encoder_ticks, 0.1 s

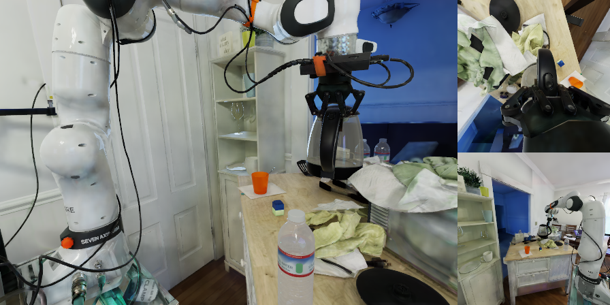R joints -24 9 -20 -98 14 112 -58, 396 494 317, -5 16 -99, -98 -20 2, 40. Camera 615 -129 385, -69 70 -21, 72 69 -5
1777,2155,1821,931,2204,3319,1386,40

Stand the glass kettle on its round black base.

1752,2107,1805,905,2214,3313,1318,0
